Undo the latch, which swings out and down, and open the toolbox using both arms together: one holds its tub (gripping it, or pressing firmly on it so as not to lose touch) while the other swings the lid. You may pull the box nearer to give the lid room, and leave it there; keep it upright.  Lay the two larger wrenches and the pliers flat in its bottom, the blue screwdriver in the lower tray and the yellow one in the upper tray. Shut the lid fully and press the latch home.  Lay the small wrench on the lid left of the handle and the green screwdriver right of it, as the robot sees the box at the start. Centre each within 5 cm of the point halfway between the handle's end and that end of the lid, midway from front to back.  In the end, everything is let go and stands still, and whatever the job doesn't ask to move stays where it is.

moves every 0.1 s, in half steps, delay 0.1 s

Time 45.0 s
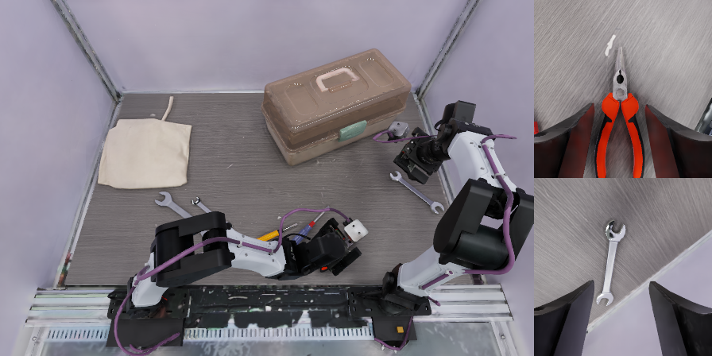C561 R600695366488589544555469578066 L548717315571554544553500415061

R403416589589436463500 L440384519504486501500
R398400593594434464500 L411384537508476496500
R404398590593438466500 L359418555510466500500
R411404582589440468500 L319460567510458510500
R422414571583446468500 L298492571506454518500
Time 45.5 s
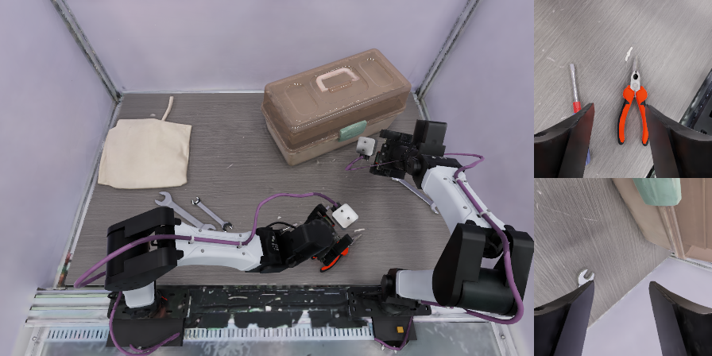C561 R581689375479567571517431570066 L536697319570550551559500419061

R428418560579452470500 L296504570504454521500
R431422556576458473500 L298508568497456523500
R433424554574462476500 L297510565492458527500
R443448560559474483500 L300506562484460531500
R455480561543484488500 L299508554473464535500
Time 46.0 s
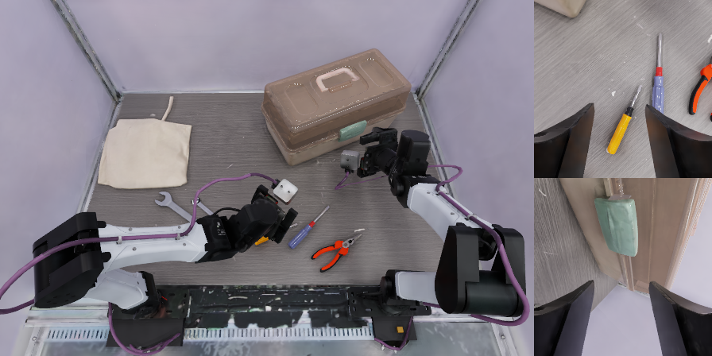C561 R569684383466544583491411544066 L501694334550553568578505438061

R467502555523494493500 L307500540463470535500
R476510547514498495500 L311494528454476533500
R484502543512502497500 L327472517452480526500
R488494549515502497500 L341450513454482517500
R489484553517504498500 L354448505457484512500
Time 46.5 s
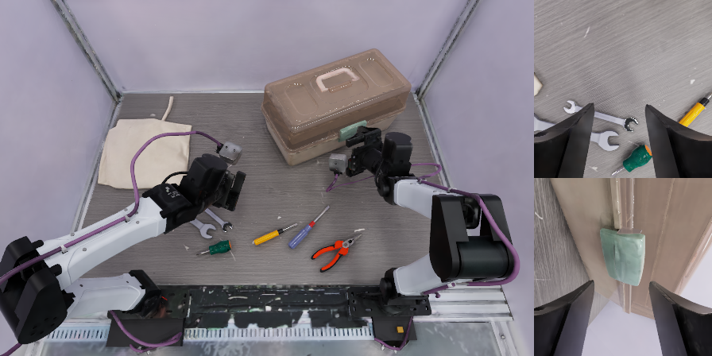C561 R562692389462543582485410540066 L466688350525569568592506460061

R490476558520504498500 L366452500461486511500
R492462552521502499500 L380464495465490509500
R494456544520502500500 L391472497467492507500
R493450538520500500500 L409486500471494508500
R492448537520500500500 L425494502475494506500
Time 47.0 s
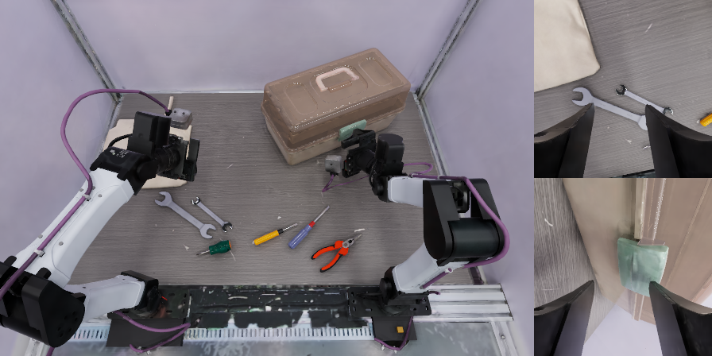C561 R561698391463545581485411542066 L439676358512577563597503477061

R492448537520500500500 L456500494484498505500
R492448537520500500500 L479500491489500504500
R492448537520500500500 L495502486490504503500
R492448537520500500500 L500502487492504501500
R493448535520500500500 L500502487492504501500
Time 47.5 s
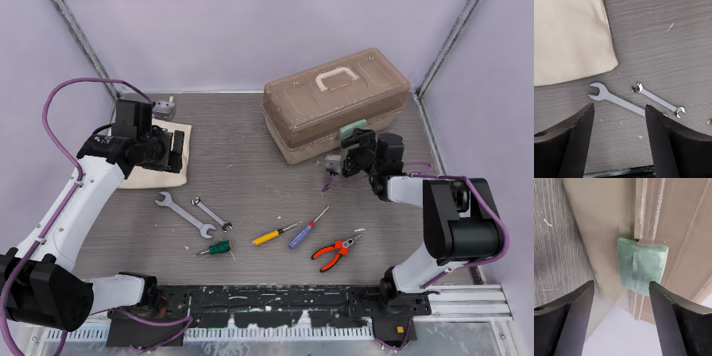C561 R561698391463545581485411542066 L432675360508580560598504481061

R494450531520500500500 L500502487492504501500
R494452528519500502500 L500502487492504501500
R494454524517500501500 L500502487492504501500
R496460518514500501500 L499502489493502502500
R502490501 L499504489494502501500
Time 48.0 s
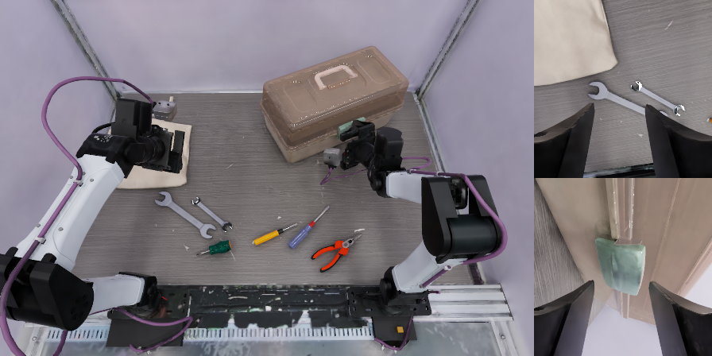C561 R560690397462537585485407534066 L432675360509581558598504480061

R507526485491502498500 L498504493
R508538481486502499500 L498502496
R508538481486502499500
R508538481486502499500
R506534482488502499500
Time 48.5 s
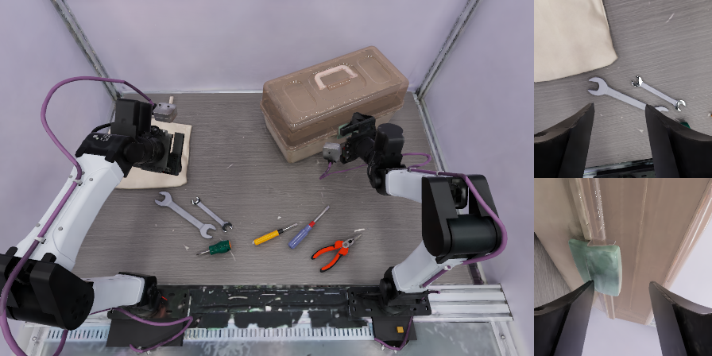C561 R559687398462533586485406530066 L432675358509582556598503479061

R505524486490502500500
R503510492
hold
R502494501
R502492501
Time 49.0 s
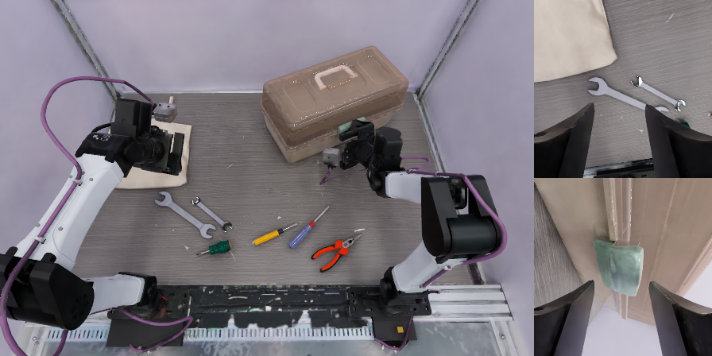C561 R560692396462539584485408536066 L432675358509582556598503479061

R500492503
R499492502
R499492502
R499494502
R502496501
hold
